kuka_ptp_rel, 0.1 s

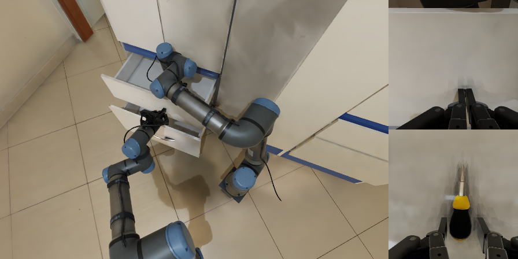R joints -86 -106 -70 -101 87 -107, 585 -415 377, -11 -5 -99, 93 34 -13, 38. L joints -114 -110 -96 -7 49 22, 536 -261 421, 32 -86 -41, -94 -35 0, 4. Camera 81 4 1301, 27 -30 -91, -74 -67 0

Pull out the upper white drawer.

R: GRIP(59.6)
L: GRIP(0.0)
